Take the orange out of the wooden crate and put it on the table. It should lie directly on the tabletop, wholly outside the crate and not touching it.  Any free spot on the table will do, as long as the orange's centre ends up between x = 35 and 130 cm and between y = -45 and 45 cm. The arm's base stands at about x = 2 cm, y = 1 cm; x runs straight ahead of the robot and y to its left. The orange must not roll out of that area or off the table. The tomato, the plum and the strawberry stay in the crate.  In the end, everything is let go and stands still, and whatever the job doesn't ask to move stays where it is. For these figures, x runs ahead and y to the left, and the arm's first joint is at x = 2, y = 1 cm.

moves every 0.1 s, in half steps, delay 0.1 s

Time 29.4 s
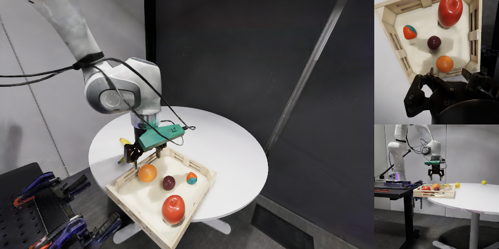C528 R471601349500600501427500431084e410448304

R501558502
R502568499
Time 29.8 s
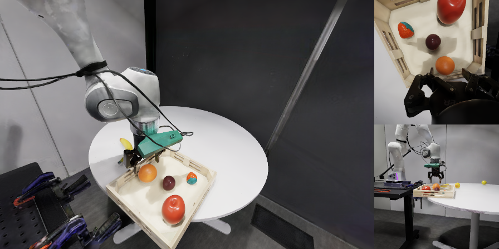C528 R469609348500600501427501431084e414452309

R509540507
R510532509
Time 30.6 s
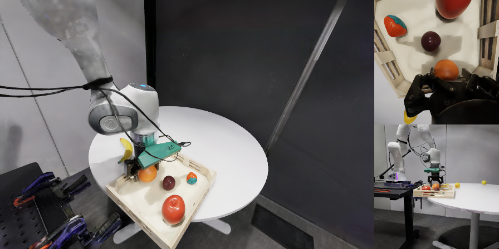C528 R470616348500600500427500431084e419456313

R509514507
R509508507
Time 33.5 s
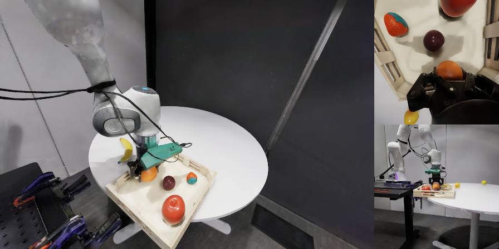C528 R471618349501600500427501431067e420458315

R499476496
R499454496
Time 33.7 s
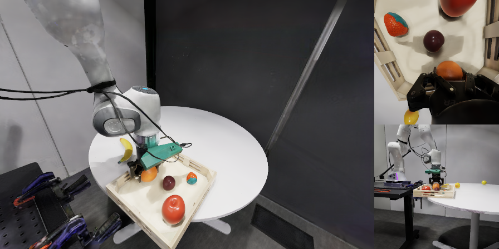C528 R471618349500600500427500431067e420458315

R502406506
R506364517
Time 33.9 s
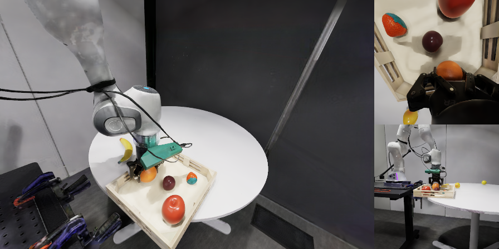C528 R471616348499600498427498431067e418456314

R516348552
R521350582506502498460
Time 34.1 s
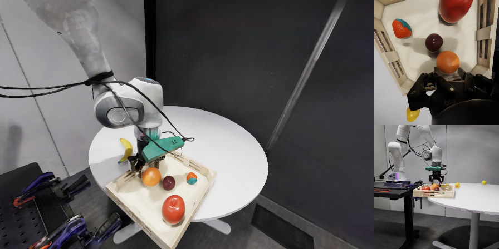C528 R472610349499600497428497431060e415453311

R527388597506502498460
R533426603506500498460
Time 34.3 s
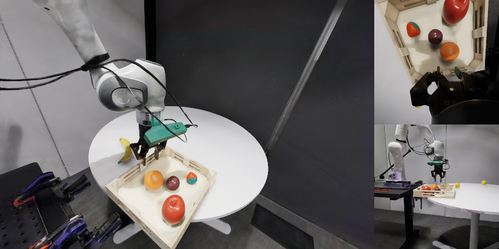C528 R473596357499600499427498432039e410449307

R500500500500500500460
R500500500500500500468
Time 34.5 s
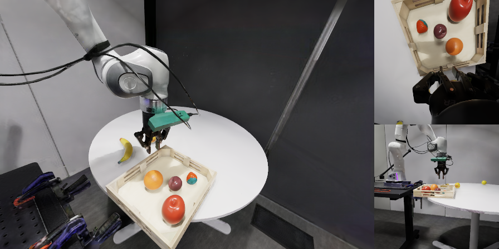C528 R473593361499600499427499431028e408448306

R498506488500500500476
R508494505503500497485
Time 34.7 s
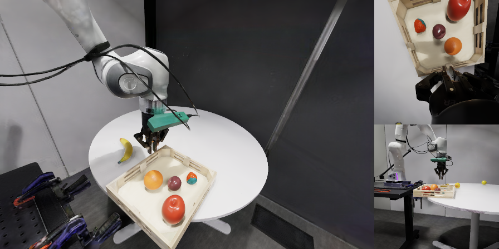C528 R472595360498600498427497432011e409449306

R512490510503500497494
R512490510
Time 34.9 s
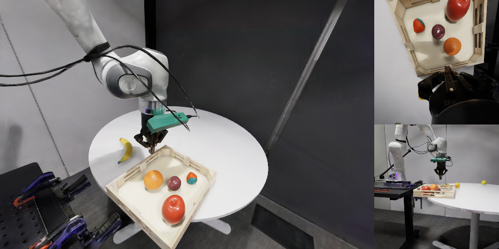C528 R472595359498600497427496432000e409449306

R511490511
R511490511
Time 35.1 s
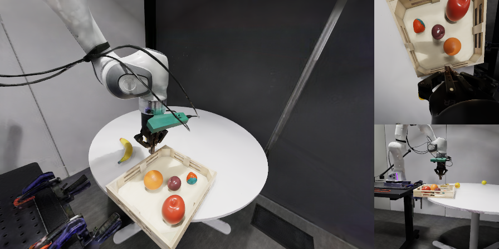C528 R472595359498600497427497432000e409449306

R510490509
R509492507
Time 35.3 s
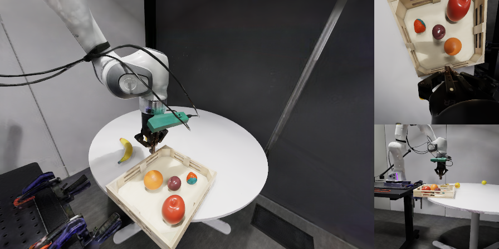C528 R473594360498600498427497432000e409449306

R506494504
R503496501
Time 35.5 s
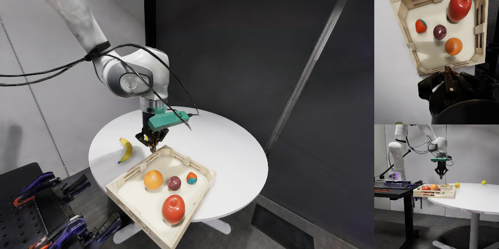C528 R473594361499600498427498432000e409449306

hold
hold
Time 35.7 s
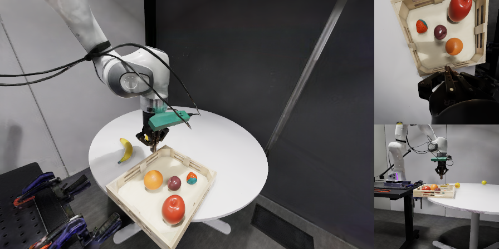C528 R473594361499600498427498432000e409449306

hold
hold
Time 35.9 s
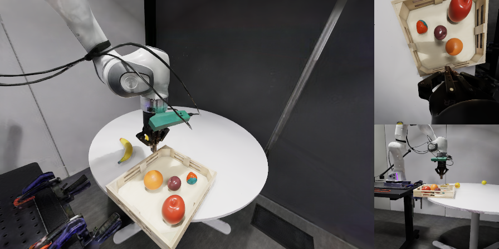C528 R474593361499600498427498432000e409448306

hold
hold
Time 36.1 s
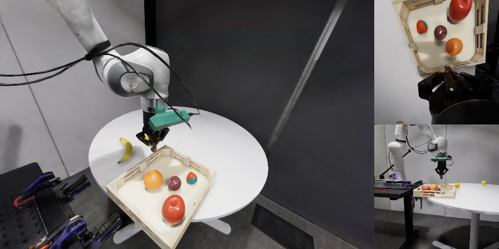C528 R474593361499600499427498432000e409448306

hold
hold
hold
